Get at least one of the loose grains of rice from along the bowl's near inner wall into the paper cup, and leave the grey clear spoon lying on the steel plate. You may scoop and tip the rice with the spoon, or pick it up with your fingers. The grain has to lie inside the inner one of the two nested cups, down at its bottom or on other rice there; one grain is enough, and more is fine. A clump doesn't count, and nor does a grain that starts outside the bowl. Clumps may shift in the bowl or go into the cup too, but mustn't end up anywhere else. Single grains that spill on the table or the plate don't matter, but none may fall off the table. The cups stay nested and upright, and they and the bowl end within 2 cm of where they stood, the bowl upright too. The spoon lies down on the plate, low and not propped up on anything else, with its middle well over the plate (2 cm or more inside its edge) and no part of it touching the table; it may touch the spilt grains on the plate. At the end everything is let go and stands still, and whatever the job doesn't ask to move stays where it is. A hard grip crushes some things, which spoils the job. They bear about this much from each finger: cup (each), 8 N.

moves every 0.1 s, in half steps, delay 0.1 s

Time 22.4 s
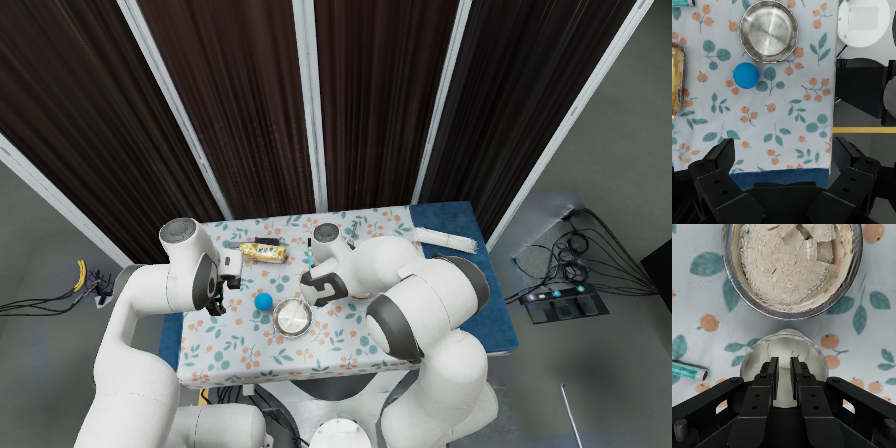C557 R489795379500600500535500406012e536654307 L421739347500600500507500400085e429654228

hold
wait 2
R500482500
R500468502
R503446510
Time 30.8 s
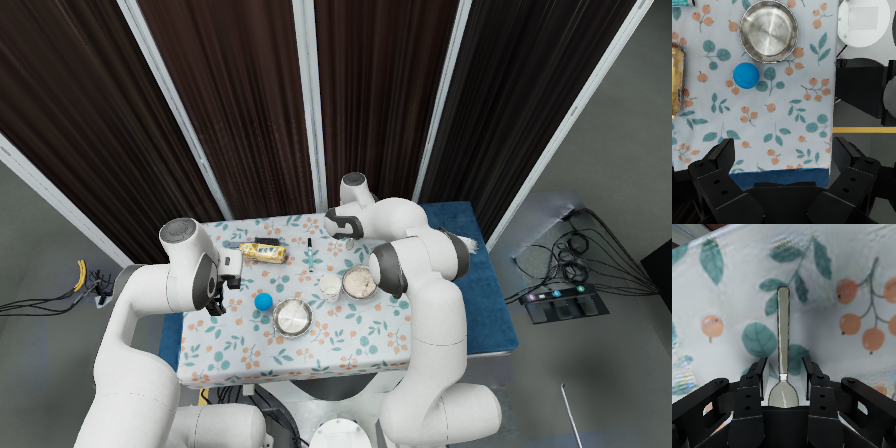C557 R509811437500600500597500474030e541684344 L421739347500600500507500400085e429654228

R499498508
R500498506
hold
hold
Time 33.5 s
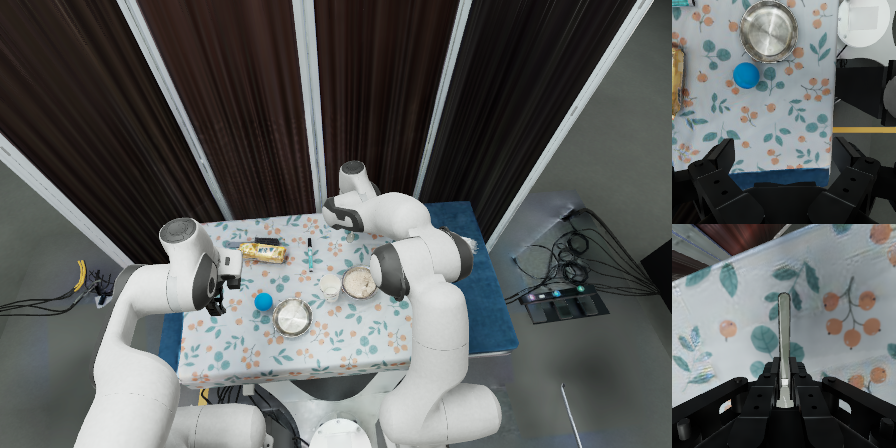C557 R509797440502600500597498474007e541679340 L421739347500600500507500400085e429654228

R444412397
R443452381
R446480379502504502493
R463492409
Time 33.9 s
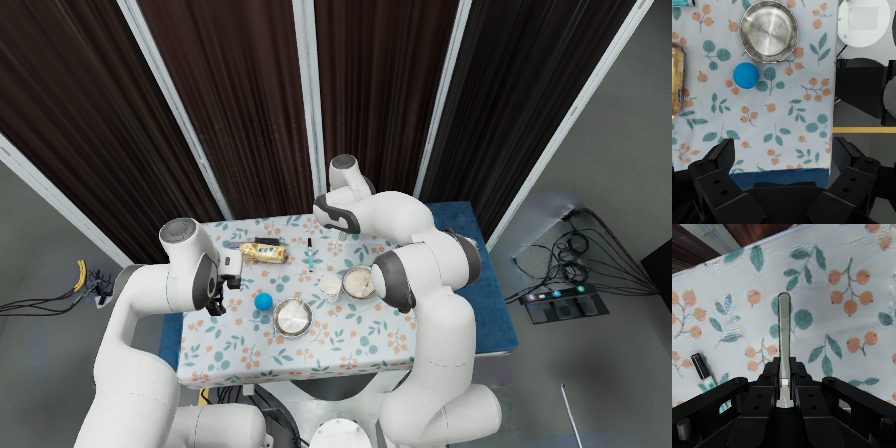C557 R501784430502600501597498476007e541669331 L421739347500600500507500400085e429654228

R463492417506504504493
R461490417508504505493
R453488410508504505493
R464486427508504505493
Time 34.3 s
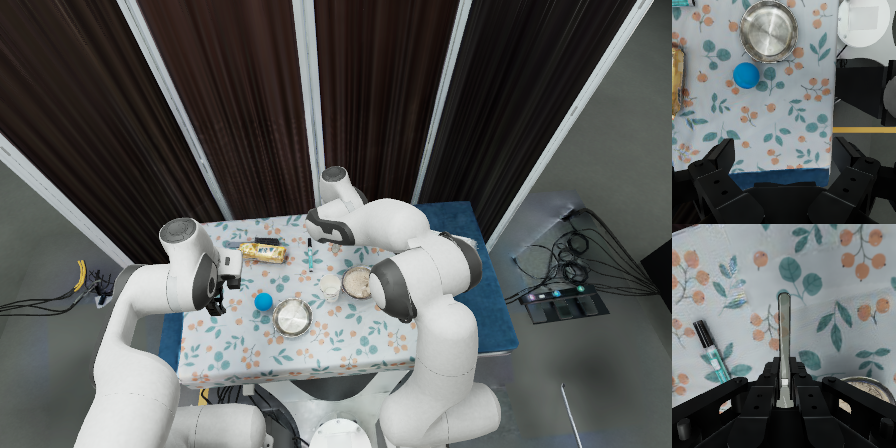C557 R495785419502600500597498477007e539664326 L421739347500600500507500400085e429654228

R460486423508504505493
R460486421508506505493
R455488410508506505493
R466488427508504505493
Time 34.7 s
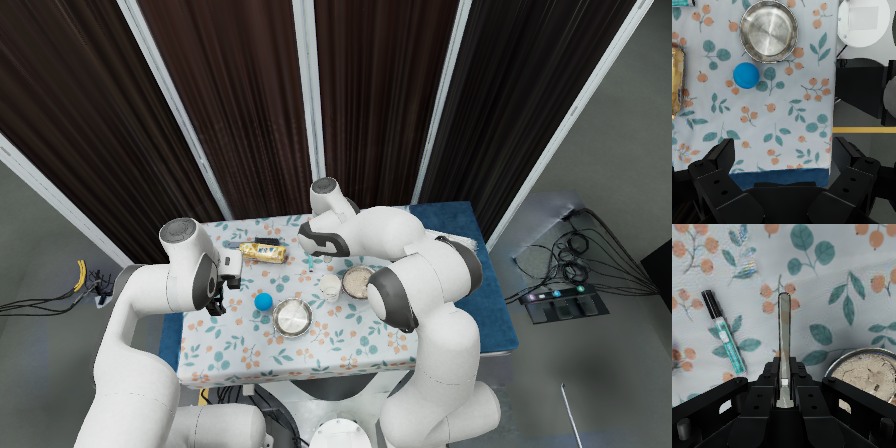C557 R489785410502600501597498477007e537661321 L421739347500600500507500400085e429654228

R464486423508504505493
R462486421508504505493
R457488412508506505493
R468488429508504505493
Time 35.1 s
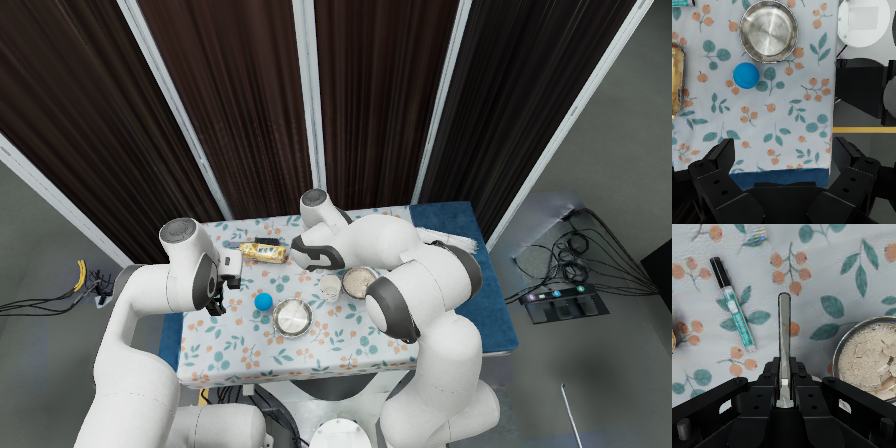C557 R483785400502600501597498477007e536658316 L421739347500600500507500400085e429654228

R466488425508504503493
R464488423510504503493
R459490414510504503493
R469490431510504503493
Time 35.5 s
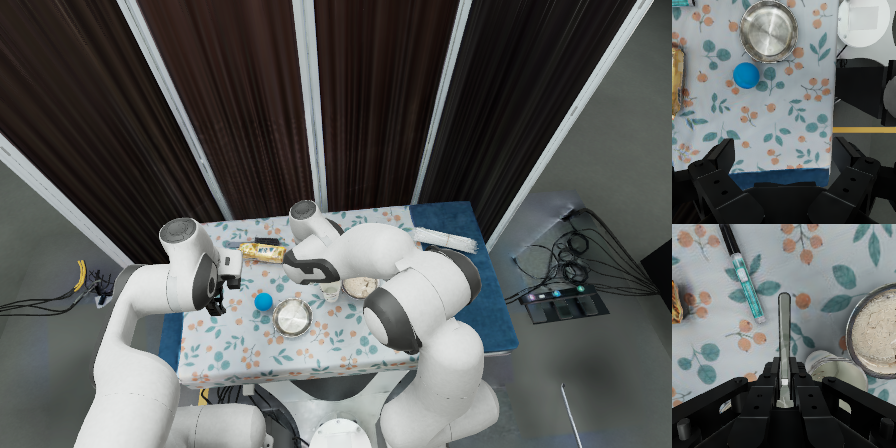C557 R476784390503600502597498476007e534656311 L421739347500600500507500400085e429654228

R472490429510504503493
R470488427510504503493
R465490417510504503493
R475490434510502503493
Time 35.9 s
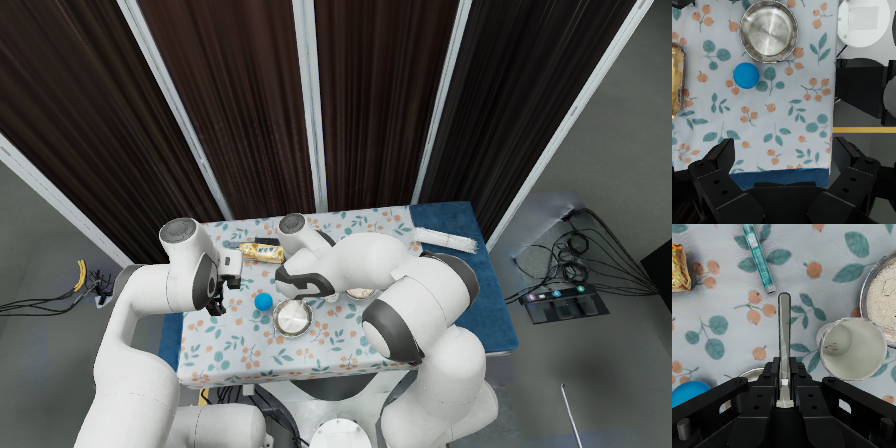C557 R469784381503600503597498476007e533654307 L421739347500600500507500400085e429654228

R471494431510502503493
R472496429510502503493
R464500421510504503493
R466522423510504503493
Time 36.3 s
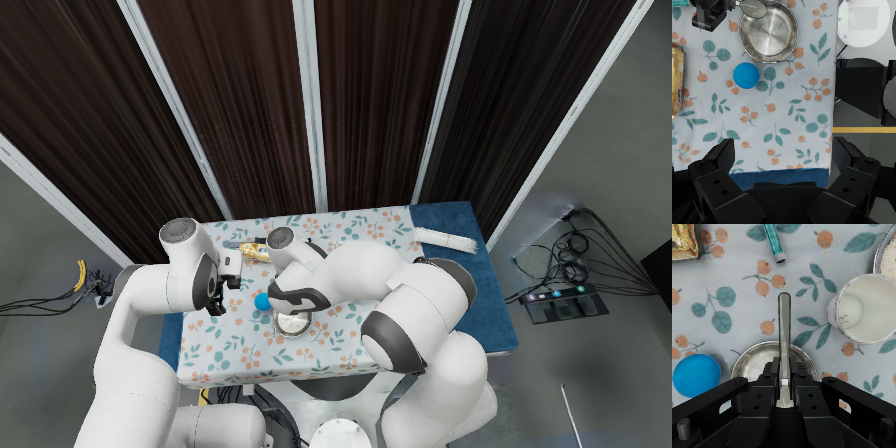C557 R463784371503600504597498476007e532653304 L421739347500600500507500400085e429654228

R470544429510502503493
R477560440510502505493
R487550461506502504493
R492554477504504506493
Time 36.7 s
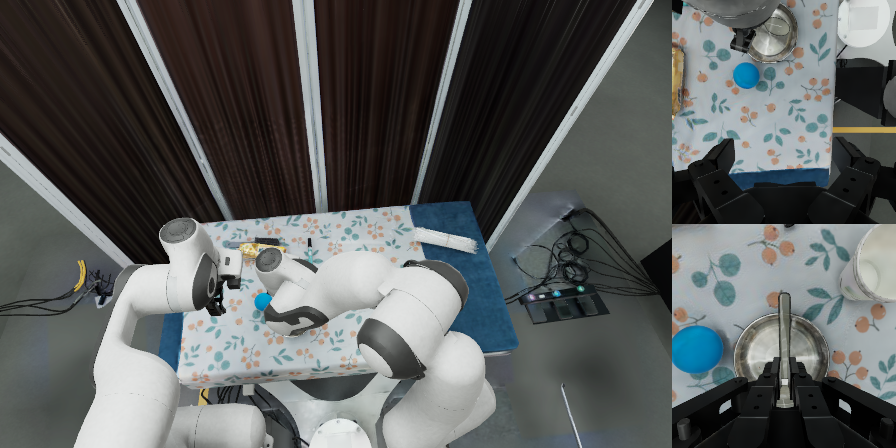C557 R458790361504600507597497476007e529654303 L421739347500600500507500400085e429654228

R497552492504504506493
R498550498504504506493
R498548496504502506493
R496540494504502506493
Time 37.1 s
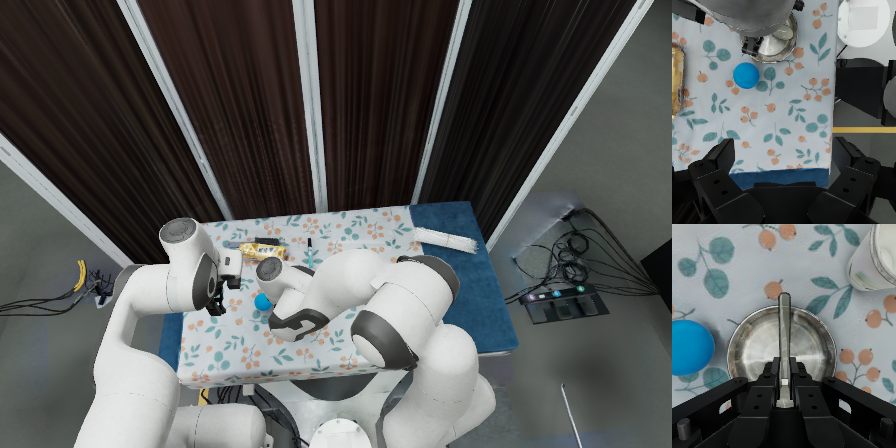C557 R458797360504600507597498476007e527656307 L421739347500600500507500400085e429654228

R495532494504502506493
R494526496504502506493
R494522498504502506493
R494518498504504506493
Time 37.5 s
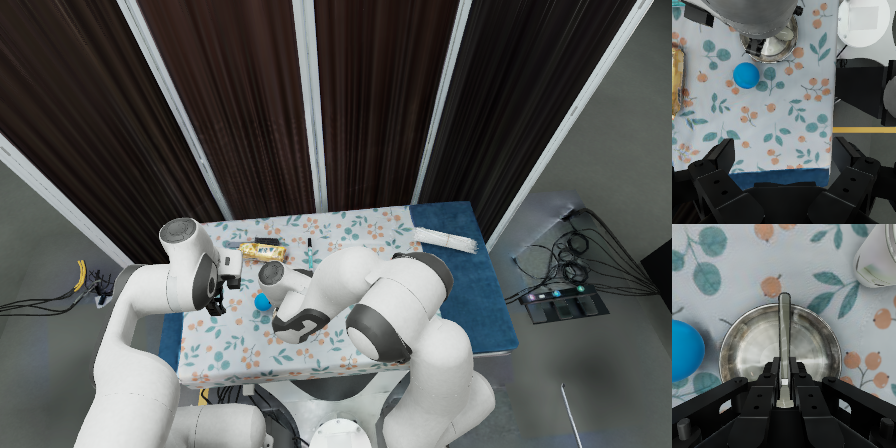C557 R458801359504600507597498476007e525658310 L421739347500600500507500400085e429654228

R494518498504504506493
R492518497504502506493
R492514497504502506493
R490510499504502506493
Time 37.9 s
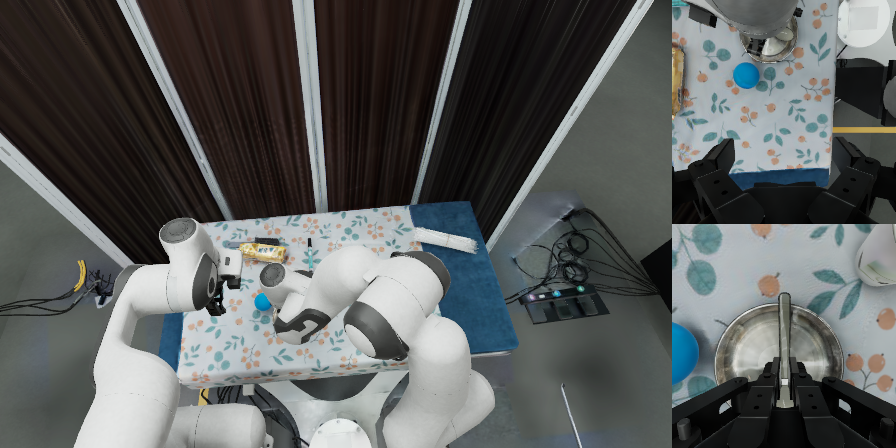C557 R459804359504600507597498476007e524659311 L421739347500600500507500400085e429654228

R490506499504502506493
R490502499504502506493
R490502499504502506493
R490502499504502506493
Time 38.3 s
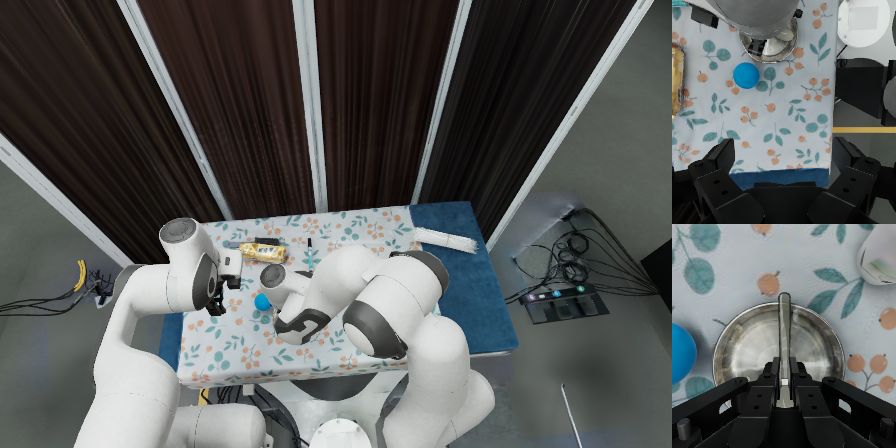C557 R459805359504600507597498476007e524659312 L421739347500600500507500400085e429654228

R494502498
R498502496
R502502496
R504500496
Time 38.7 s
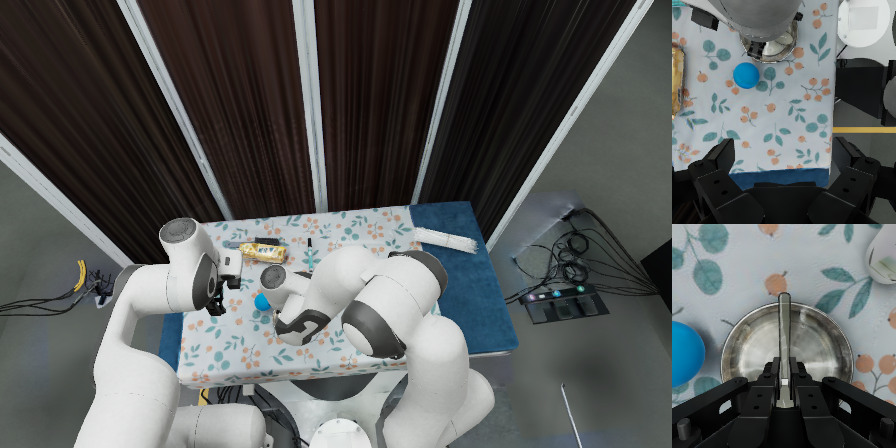C557 R457805359502600508597500475007e523660312 L421739347500600500507500400085e429654228

R506500496
R504498498
R504498498
R502496500
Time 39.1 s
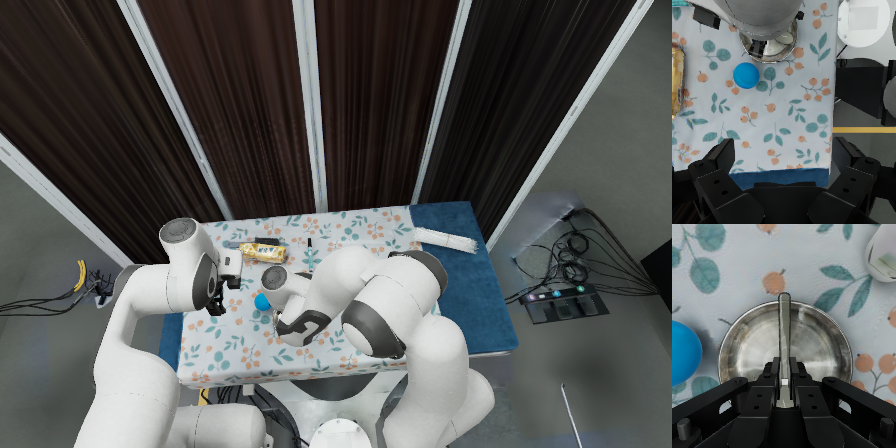C557 R457805359501600508597501475007e523660312 L421739347500600500507500400085e429654228

R502496500
R502496500
R502496500
R502496500
R502496500
R502496500
R502496500
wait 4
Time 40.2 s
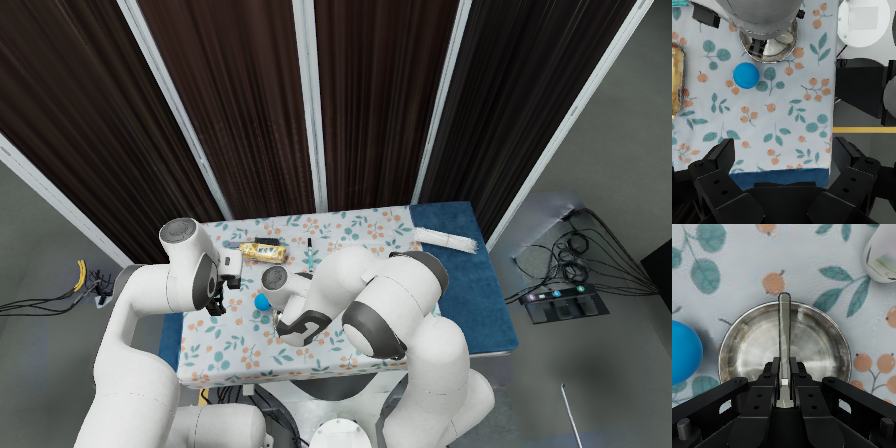C557 R458805359501600508597501475007e524659311 L421739347500600500507500400085e429654228

hold
R500506500
R498510502
R498516502
R498520502
R496524502
R492528499
R490528499
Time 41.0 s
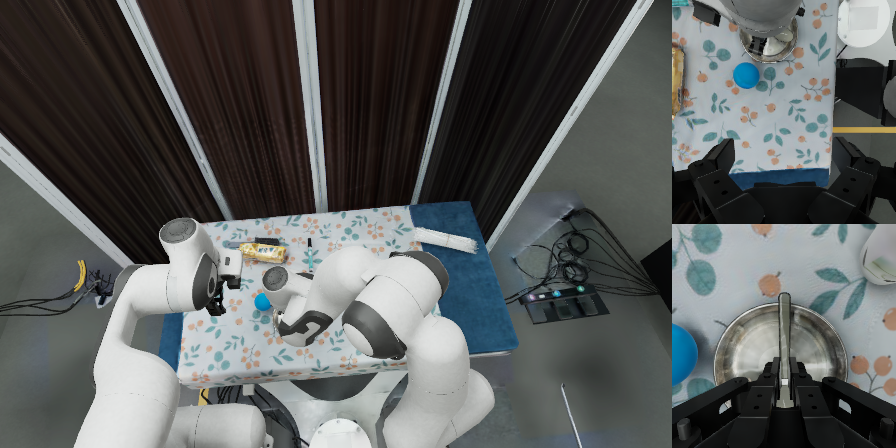C557 R459805359502600509597500475007e524659312 L421739347500600500507500400085e429654228

R490528499
R488522501
R488518501
R488516503
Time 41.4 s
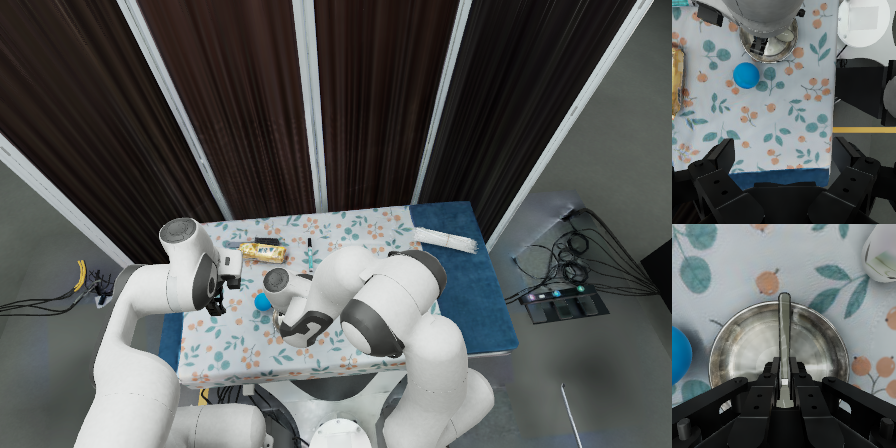C557 R459807359502600509597500475007e523660312 L421739347500600500507500400085e429654228

R488514503
R488514503500500500521
R488514503500500500521
R490510505500500500519
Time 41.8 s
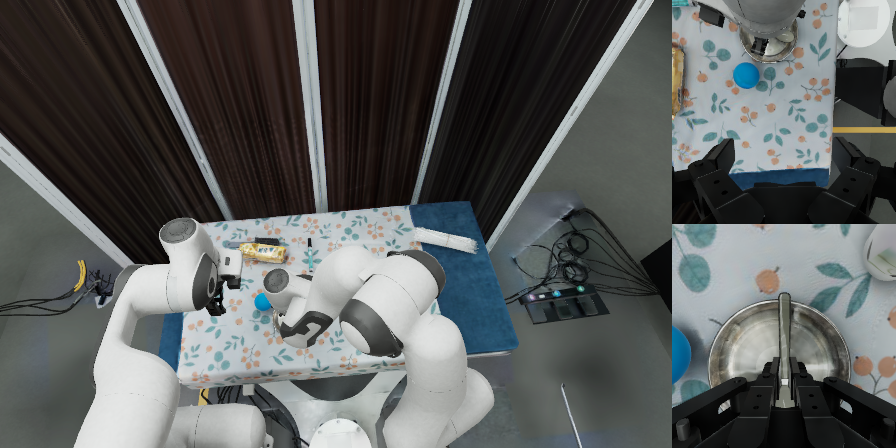C557 R459808358502600509597500475013e522661313 L421739347500600500507500400085e429654228

R492506505500500500511
R496502506
R498500504
hold
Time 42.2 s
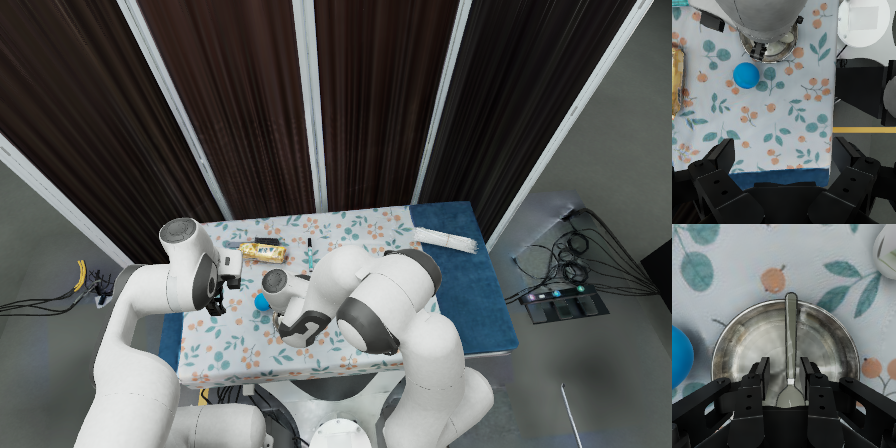C557 R457809359502600508597500475028e521662314 L421739347500600500507500400085e429654228

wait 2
R502498498
R502498498
R504498498
R504486498
R504474498
R504446498
R504420498
R506380495
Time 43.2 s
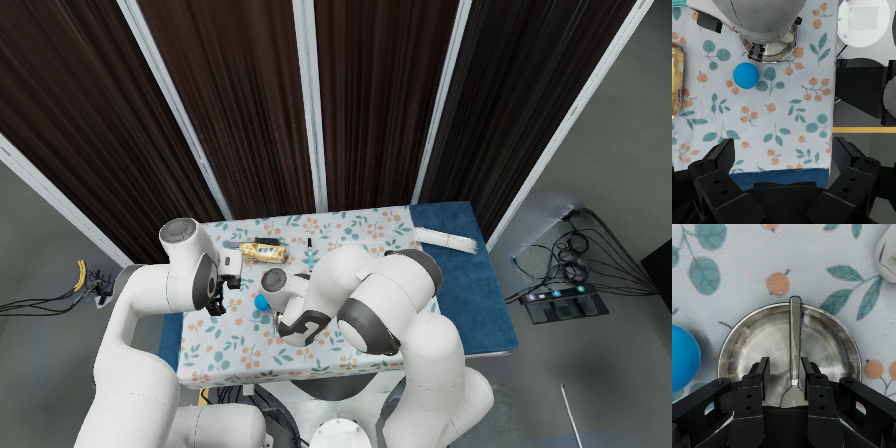C557 R456807360501600509597501475028e522661312 L421739347500600500507500400085e429654228

R511350491
R517358489
R521378486
R526424482
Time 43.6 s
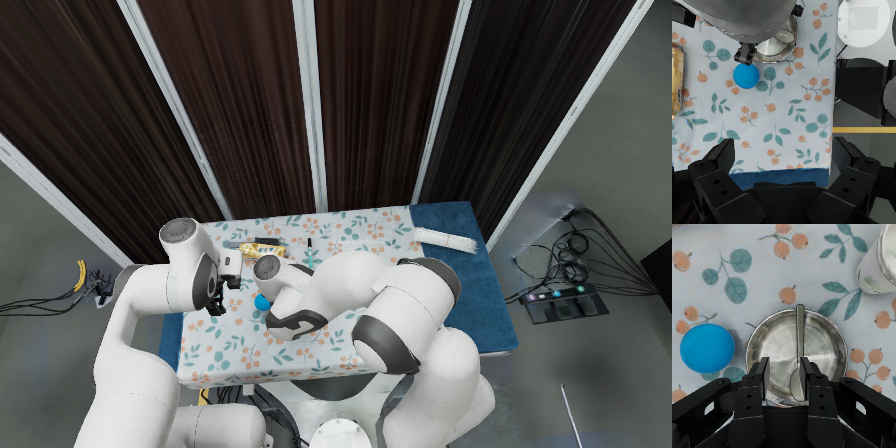C557 R454789362501599510597502474028e528654304 L421739347500600500507500400085e429654228

R526464478494498498500
R526492478492498497500
R522502480492498497500
R520502482492498497500
